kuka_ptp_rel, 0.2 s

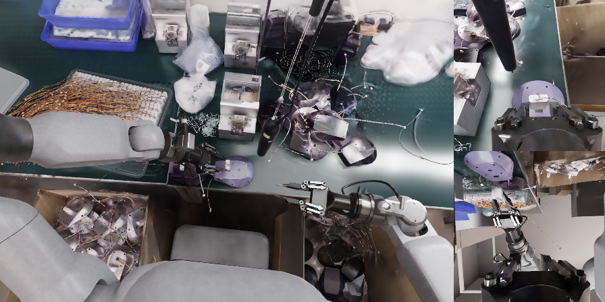R joints -130 14 77 117 -108 -16 65, 282 -153 210, 12 99 -5, -99 12 3, 29. L joints 108 60 -52 -119 -90 -8 17, 378 0 75, 8 -67 -74, -100 -9 -3, 30. Camera 131 -29 890, 34 3 -94, 10 -99 0

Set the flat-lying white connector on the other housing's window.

R: GRIP(29.8)
L: PTP_REL {A1 1.60, A2 0.23, A3 -0.21, A4 0.36, A5 -0.37, A6 -0.29, A7 -0.78}
L: GRIP(26.2)
